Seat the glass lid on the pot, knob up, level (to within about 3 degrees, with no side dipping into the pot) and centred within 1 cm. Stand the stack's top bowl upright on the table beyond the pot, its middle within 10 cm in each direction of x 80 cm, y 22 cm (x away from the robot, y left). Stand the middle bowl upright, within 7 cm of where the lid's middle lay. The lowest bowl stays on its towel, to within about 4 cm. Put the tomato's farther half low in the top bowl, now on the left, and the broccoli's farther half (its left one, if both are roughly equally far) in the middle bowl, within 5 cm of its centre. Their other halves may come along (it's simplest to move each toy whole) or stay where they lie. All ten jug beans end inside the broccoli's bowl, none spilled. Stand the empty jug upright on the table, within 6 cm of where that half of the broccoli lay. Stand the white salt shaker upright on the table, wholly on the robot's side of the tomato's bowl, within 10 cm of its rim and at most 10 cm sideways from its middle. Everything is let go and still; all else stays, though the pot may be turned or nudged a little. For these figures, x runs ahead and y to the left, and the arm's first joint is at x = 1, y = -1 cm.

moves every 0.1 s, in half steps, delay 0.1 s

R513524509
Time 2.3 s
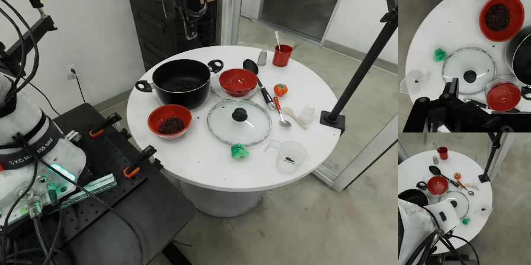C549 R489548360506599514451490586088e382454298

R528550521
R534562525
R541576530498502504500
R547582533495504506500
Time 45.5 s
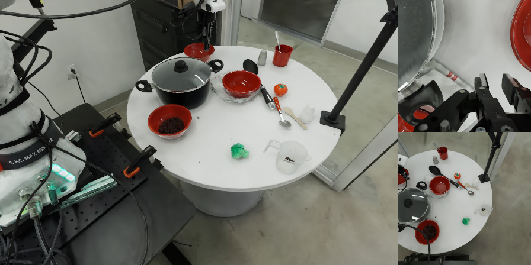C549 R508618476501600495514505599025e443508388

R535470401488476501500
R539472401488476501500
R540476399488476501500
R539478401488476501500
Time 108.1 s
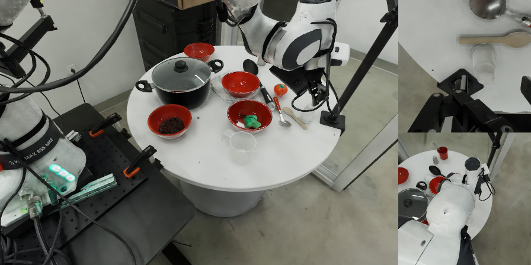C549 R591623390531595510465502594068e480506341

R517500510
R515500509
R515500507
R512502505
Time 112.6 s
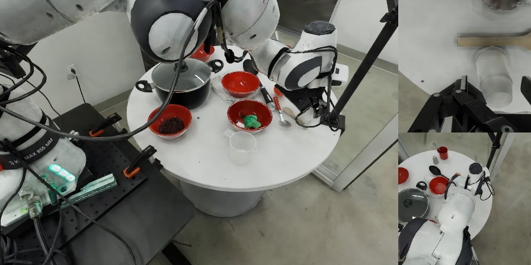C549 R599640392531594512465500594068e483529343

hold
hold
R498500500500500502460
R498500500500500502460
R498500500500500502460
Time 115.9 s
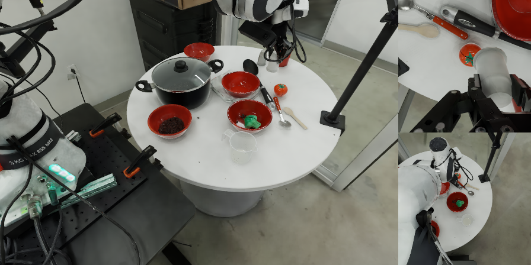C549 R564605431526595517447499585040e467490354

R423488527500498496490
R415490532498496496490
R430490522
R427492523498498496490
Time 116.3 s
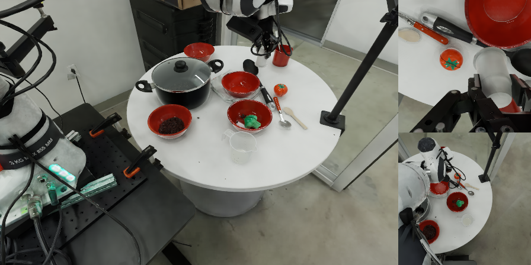C549 R555604437525595518445499583040e464487356

R425492525501498494490
R417494530501496494490
R430494522
R427496523500496496490
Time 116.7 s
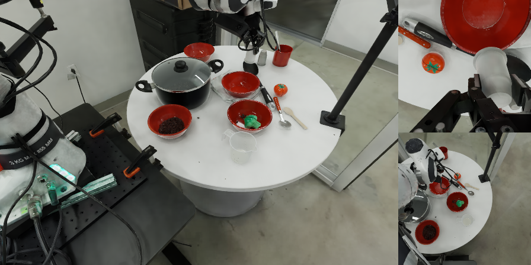C549 R544604445525595519442499581040e459485359

R426496523
R419498529500496496490
R432498520
R429498524500496496490
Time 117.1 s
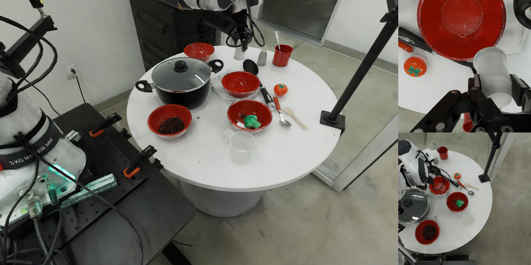C549 R535604451524595519439499580040e456483362

R427500525
R419502531500496496490
R432502520
R430504522502496496490
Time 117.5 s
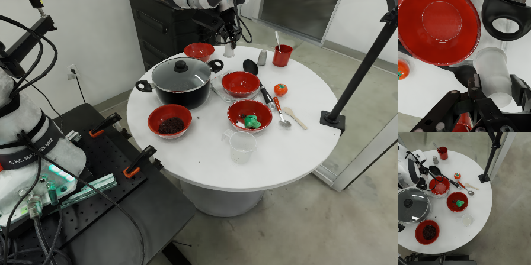C549 R525605458523595520437499578040e452482365

R429504524502496496490
R423508529502496496490
R436506520
R431508524502496496490
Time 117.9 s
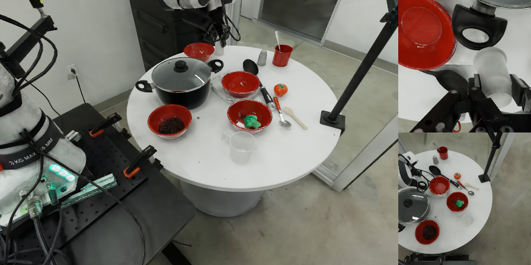C549 R514606465523595521434499575040e448482369

R429512525502496496490
R423516531502494496490
R438514522
R435520526502496496490
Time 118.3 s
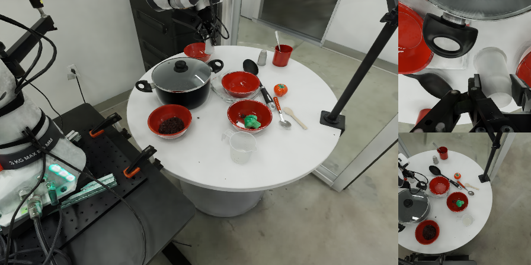C549 R505607470522595521432500573040e445482372

R435526530
R428534535502496496490
R441532529
R443536531504496498490
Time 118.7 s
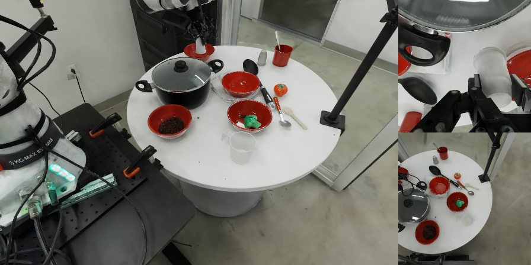C549 R494611476522595521429500571040e441484376

R444540535504496496490
R440546543504494496490
R452540536504496496490
R452548540504496496490
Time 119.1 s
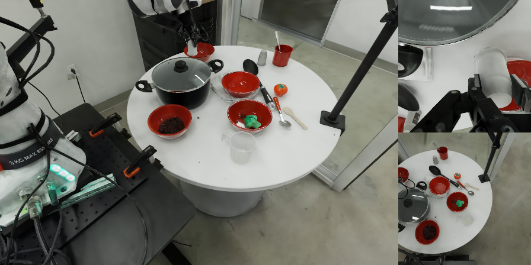C549 R485615480521595522427501568040e438486379

R454554540504496496490
R450562543504494496490
R460554536504496498490
R463562533506496499490
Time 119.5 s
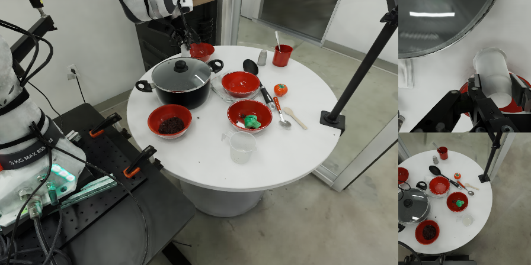C549 R477622486520595522424501566040e435492384

R471564529506496497490
R475564528506496497490
R475560526506498497490
R480550522506498499490
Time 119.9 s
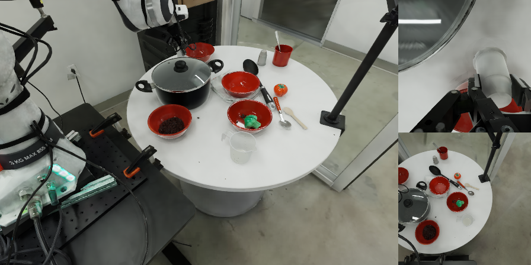C549 R472629488520595523423501564040e434497388

R486542519
R493536515
R495532514
R495530512
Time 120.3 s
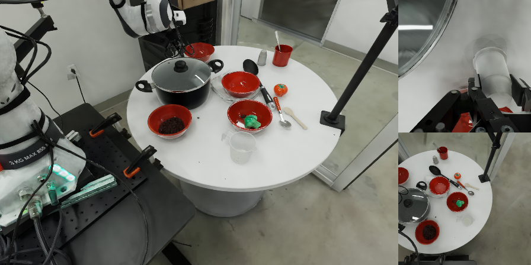C549 R470634490519595523422500563040e433501390

R495528510
R493528509
R493528509
R495522510
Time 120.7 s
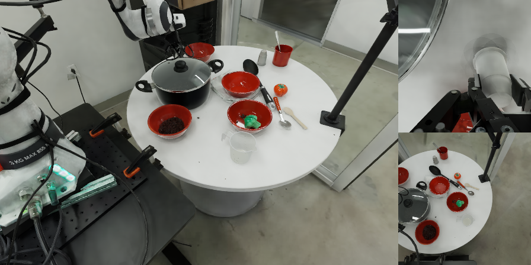C549 R469638490519595523422501563040e433503391

R497518508
R499512506
R499510506
R500508504
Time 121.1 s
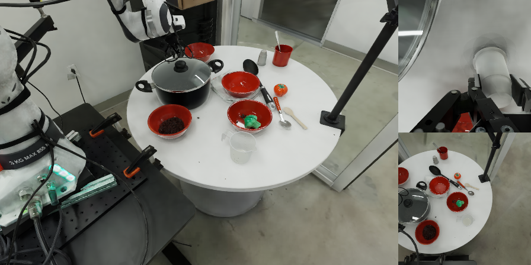C549 R469638491519595523422501563040e433505391

R500508504
R500508502
R500508500
R500504500
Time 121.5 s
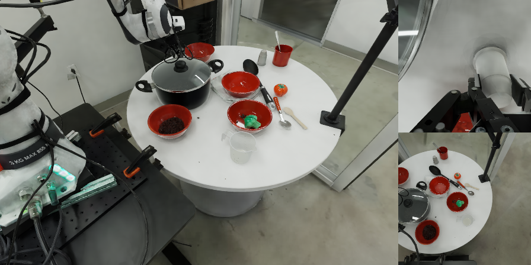C549 R469640491520595525423500563040e433505392

hold
hold
R500496502500498500528
R500496500498498500528
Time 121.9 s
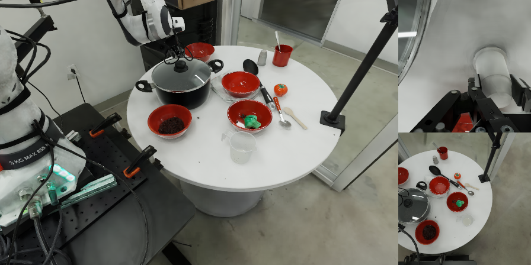C549 R469640491520594526423499563043e433506392

R500498500498498500528
R500498498498500500522
R498500496498500500513
R498500496498500500505
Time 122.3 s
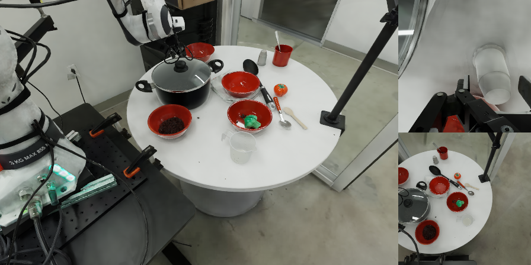C549 R469639492520594526423499563069e433506392

hold
hold
R500500496
R500500496
R500500496
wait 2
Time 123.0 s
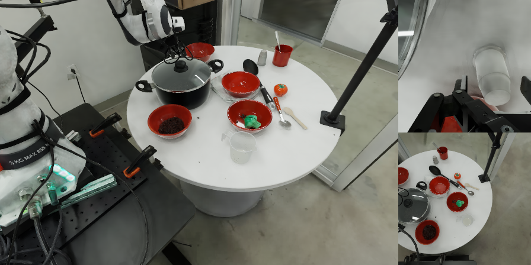C549 R469640491520595525423500563068e433505392

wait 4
R506462503
R509426507
R541400490500504500500
R567388468500506500500
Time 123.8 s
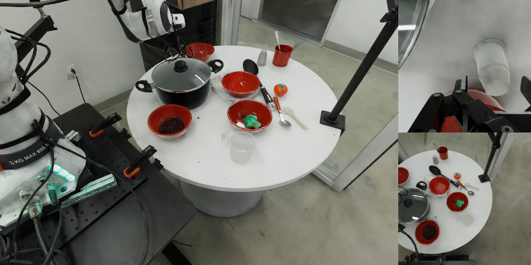C549 R472633493522594525423501564068e433502390

R581412445500508502500
R581438431500506504500
R573462429502506504500
R541480446501504506500
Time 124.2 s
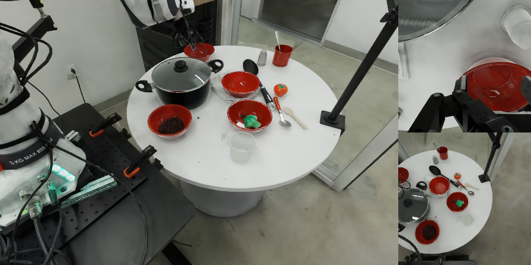C549 R487621487526594524426503568068e436494385

R537486451503502506505
R540486456503502506505
R553482451506504505500
R542484460506502505500
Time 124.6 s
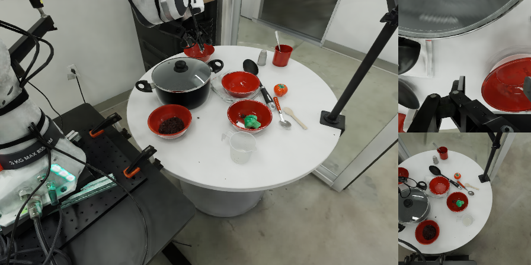C549 R496619480527594522429504570073e440491382

R546486458508502505500
R548488456508502505500
R557488453508504505500
R544490462508502505500
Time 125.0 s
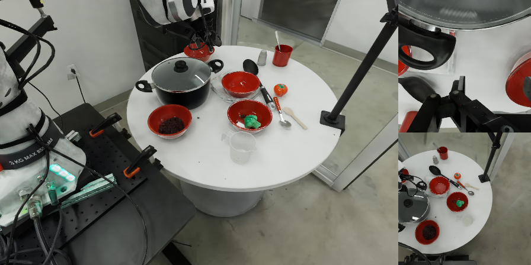C549 R507617472528594521431504572073e444490378

R546490462508502505500
R548492460508502505500
R556492455508502503500
R544494464508502503500
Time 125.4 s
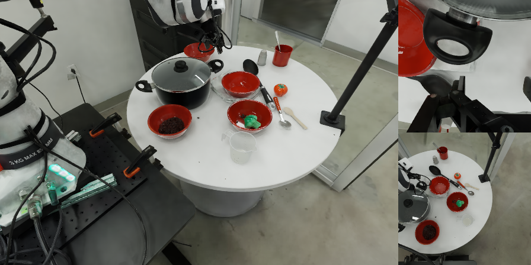C549 R517617466529593521433504574073e448490375

R548496462508502503500
R550496462508502503500
R560498459510504503500
R547498468510502503500
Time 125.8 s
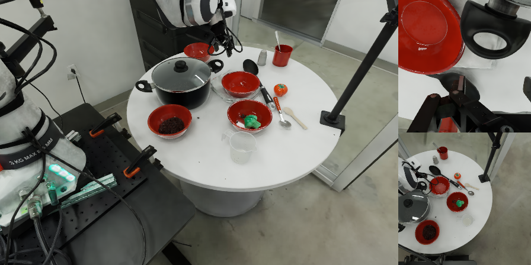C549 R526616459530593520435504576073e452490372

R551500469510502503506
R557504469510502503506
R565506466510504501505
R554506477510502501500
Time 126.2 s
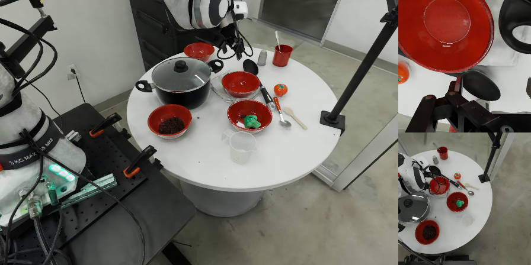C549 R534616452530593520437504578079e456490369

R562510478510502501500
R566516478510502501500
R579520475510504499500
R564520484510502499500
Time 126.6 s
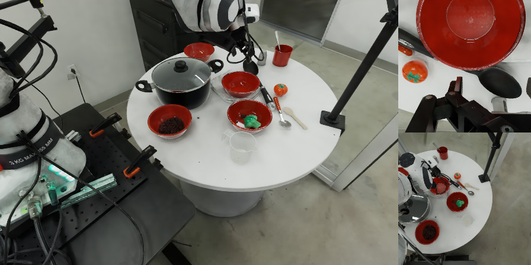C549 R543616446531593519440504580079e459491365

R568522482510502499500
R572524483510504499500
R580524477510504499500
R568522484510502499500
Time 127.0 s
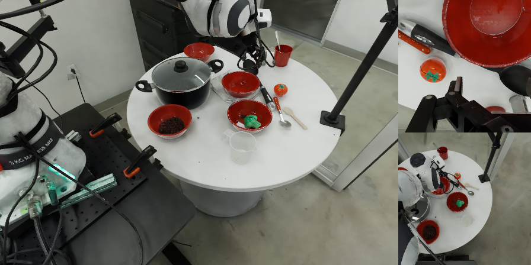C549 R553618440532593519442504581079e464494363

R570526482510502501504
R574530481510504501500
R578532477510504499500
R568530482508504499500
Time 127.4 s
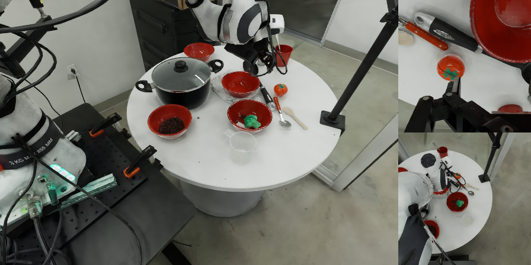C549 R564621433534592519444503583083e469500360

R562532486508504501500
R553530493508502501500
R547528496508502501500
R543526496506502501500
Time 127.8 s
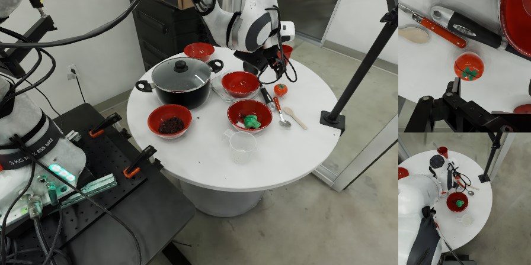C549 R569624430534592519446503584083e471504358

R538524498506502501500
R534520501506500501500
R530518501506500501500
R528518501506500501500
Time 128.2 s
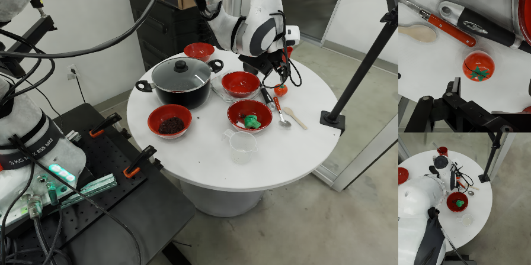C549 R573626428535592519447503585083e473507358

R528518501506500503500
R526516500508500503500
R524514502508500503500
R520512504506500501500
